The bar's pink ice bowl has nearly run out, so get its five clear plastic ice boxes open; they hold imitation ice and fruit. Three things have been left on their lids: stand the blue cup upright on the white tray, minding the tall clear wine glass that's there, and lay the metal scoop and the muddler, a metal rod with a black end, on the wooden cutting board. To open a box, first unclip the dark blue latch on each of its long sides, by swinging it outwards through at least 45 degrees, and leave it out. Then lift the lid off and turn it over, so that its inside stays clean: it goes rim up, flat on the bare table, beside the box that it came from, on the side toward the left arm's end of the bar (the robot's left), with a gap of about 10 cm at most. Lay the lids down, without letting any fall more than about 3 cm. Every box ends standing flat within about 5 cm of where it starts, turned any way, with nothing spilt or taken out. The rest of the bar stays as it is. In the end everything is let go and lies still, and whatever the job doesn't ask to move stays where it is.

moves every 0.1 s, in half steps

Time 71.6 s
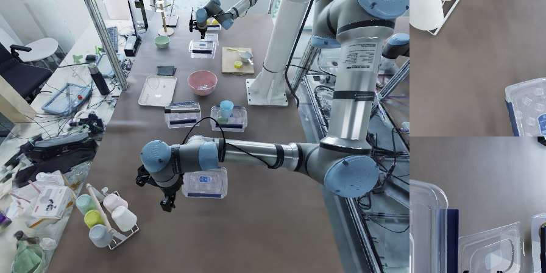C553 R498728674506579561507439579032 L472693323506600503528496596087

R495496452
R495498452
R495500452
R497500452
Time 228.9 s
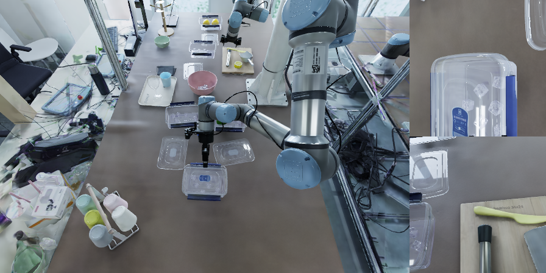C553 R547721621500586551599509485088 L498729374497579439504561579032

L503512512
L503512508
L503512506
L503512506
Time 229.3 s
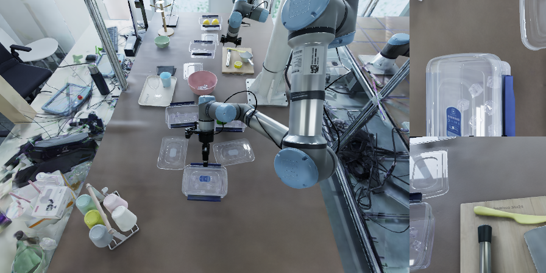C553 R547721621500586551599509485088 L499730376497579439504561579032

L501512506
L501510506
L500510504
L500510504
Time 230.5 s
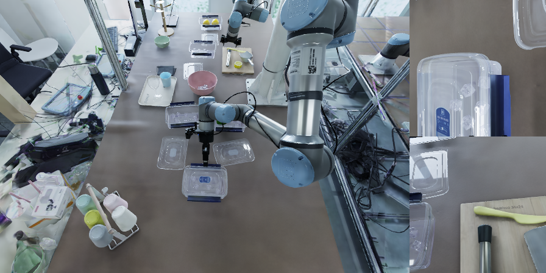C553 R547721621500586551599509485088 L499733377497579439504561579032

L500506500
L502504500
hold
hold
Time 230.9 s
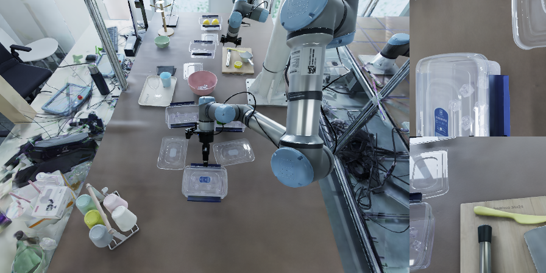C553 R547721621500586551599509485088 L499734377497579439504561579032

hold
hold
hold
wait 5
L499502494490500501500
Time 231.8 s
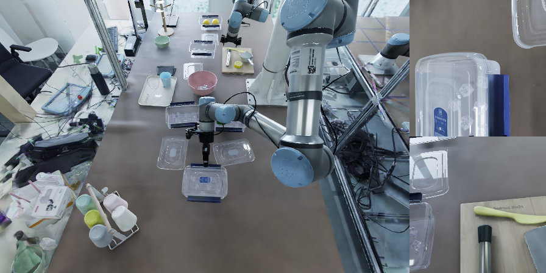C553 R547721621500586551599509485088 L499734377497579439504561579032

L499502488482500502500
L498504480474500503500
L497504476472500503500
L497504474478500502500
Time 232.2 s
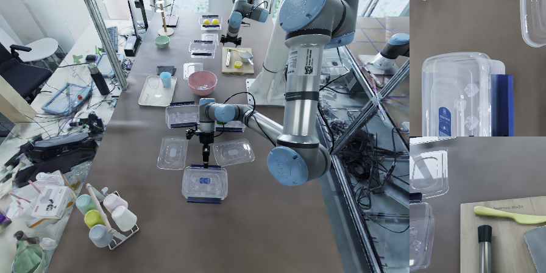C553 R547721621500586551599509485088 L499734375496573432504568573032

L497504476486500501500
L498502478492500501500
L498502480
L498500484
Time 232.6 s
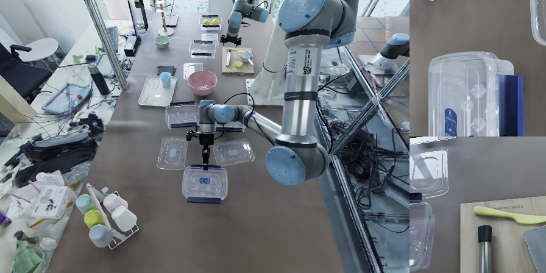C553 R547721621500586551599509485088 L499734372496570428503572570032

L500498486
L499498490500500500468
L499498494500500500468
L498498498500500500468
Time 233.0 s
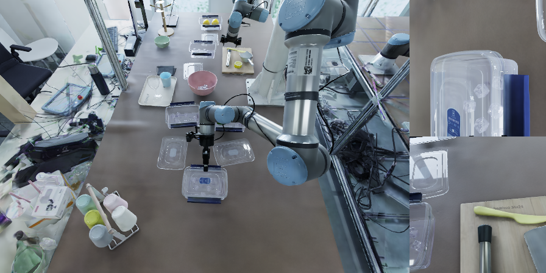C553 R547721621500586551599509485088 L499734370496569428503572569028

hold
L498498500500500500477
L498498500500500500480
L500500500500500500480
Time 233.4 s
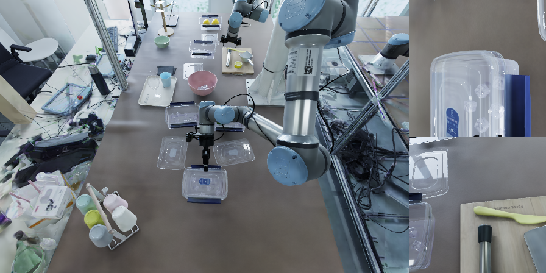C553 R547721621500586551599509485088 L499734370496569428503572569021

L500500502500500500480
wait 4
L500494500
L500486498
L500474496
L499464494
L499458490
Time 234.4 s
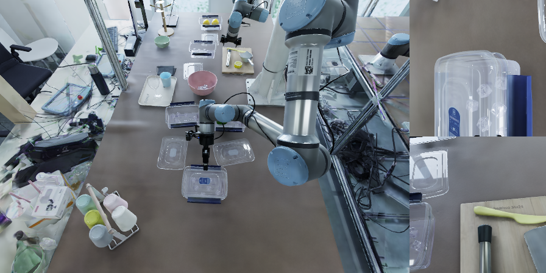C553 R547721621500586551599509485088 L498732371496570428503572570019

L501462490
L501462490
L501460488
L500456486
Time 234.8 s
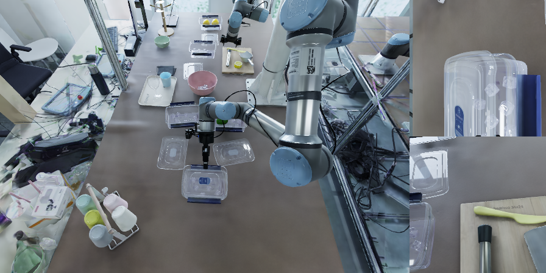C553 R547721621500586551599509485088 L498727370496570428503572570016

L500454486
L500452486
L501460488
L500460486
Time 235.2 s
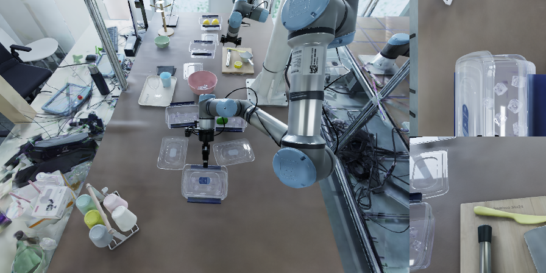C553 R547721621500586551599509485088 L498722369496570428503572570014

L500460482
L500458480
L500456478
L500456478
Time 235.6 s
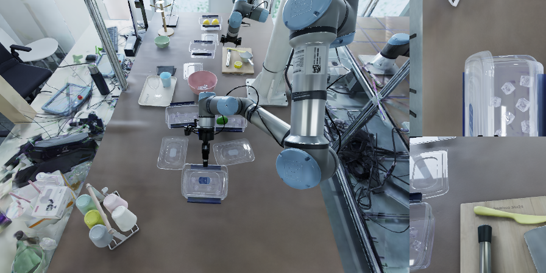C553 R547721621500586551599509485088 L498717367496570428503572570012

L500456478
L500456480
L500454480
L500454480
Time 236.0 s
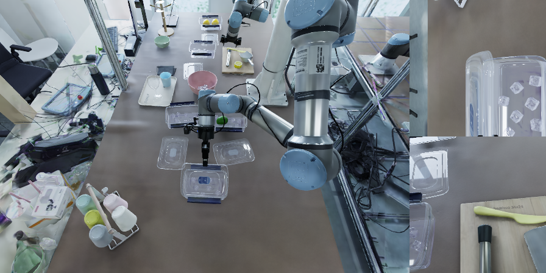C553 R547721621500586551599509485088 L498711365496570428503572569012

L500462484
L500462486
L500460486
L501466488
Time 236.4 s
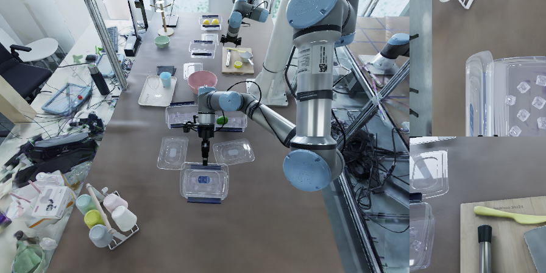C553 R547721621500586551599509485088 L498707364496570428503572569012

L501468490
L501472492
L501476494
L501482494
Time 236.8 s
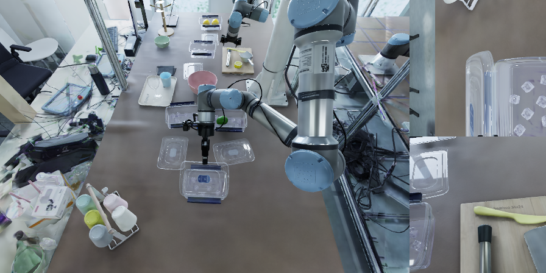C553 R547721621500586551599509485088 L498704363496570428503572569012

L501488494
L501492494
L502496496
L502498496
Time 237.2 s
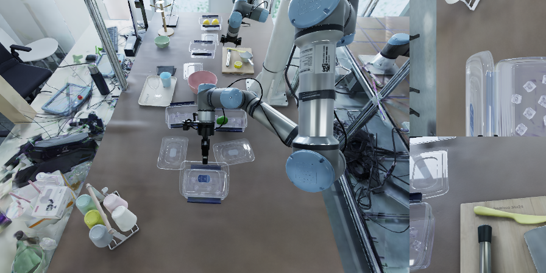C553 R547721621500586551599509485088 L498702362496570428503572569012

hold
hold
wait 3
L499500494501496506490
L500498486501492512490
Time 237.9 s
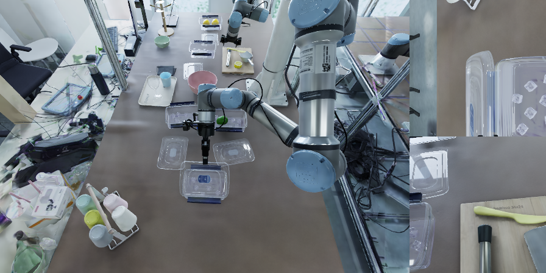C553 R547721621500586551599509485088 L498702362496569428503572569012

L499494476500488522490
L500490466501482532490
L500490460500480538490
L499490456502478542490
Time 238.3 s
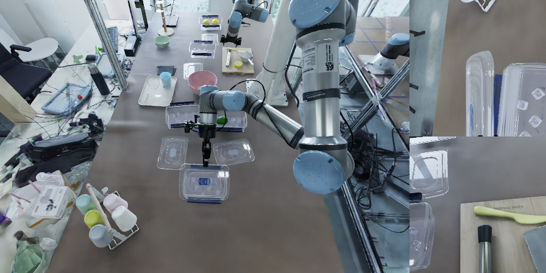C553 R547721621500586551599509485088 L498701359494569428492571569012

L499490454502476542490
L499490452503476544490
L499490452505476544490
L499492452505476544490
